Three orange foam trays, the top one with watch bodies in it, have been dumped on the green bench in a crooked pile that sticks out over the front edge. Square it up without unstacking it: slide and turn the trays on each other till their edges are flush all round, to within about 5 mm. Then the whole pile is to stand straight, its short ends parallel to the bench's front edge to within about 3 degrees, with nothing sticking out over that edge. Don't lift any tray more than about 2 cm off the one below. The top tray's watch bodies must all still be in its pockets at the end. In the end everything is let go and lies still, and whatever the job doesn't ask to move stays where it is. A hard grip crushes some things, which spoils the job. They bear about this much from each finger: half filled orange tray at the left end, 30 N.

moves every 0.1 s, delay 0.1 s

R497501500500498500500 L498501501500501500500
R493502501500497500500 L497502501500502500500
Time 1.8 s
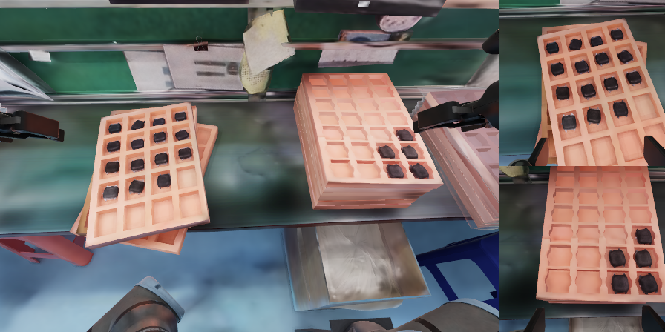C557 R589587328498588547600501504088 L408588322500588547600499501087

R476506504500492500491 L489509504500506500491
R460510507500488500491 L481515507500509500491
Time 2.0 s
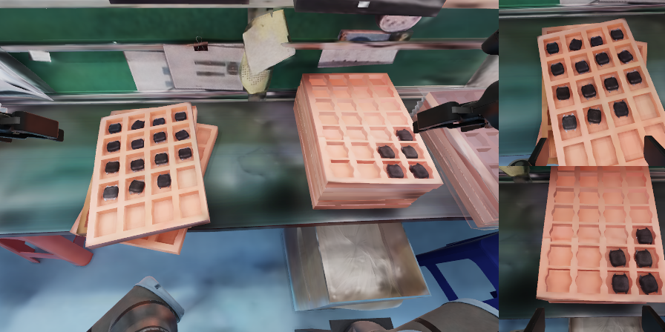C557 R588587328497588547600501505088 L407588322500588548600499500087

R438517512500483500481 L471526512500513500481
R421523517500478499481 L464533516499517500481
